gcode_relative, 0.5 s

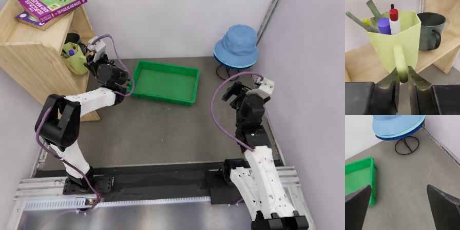R 282 -342 262, 94 -31 -17, -34 -89 -29, 86. L 429 279 309, 55 83 9, 83 -55 -2, 11. Camera -164 -40 861, 51 -3 -86, -5 -100 1

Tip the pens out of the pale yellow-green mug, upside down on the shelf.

T2 G91 G1 X25.3 Y-106.5 Z-50.3 A12.6 B12.1 C-19.2 S0.0
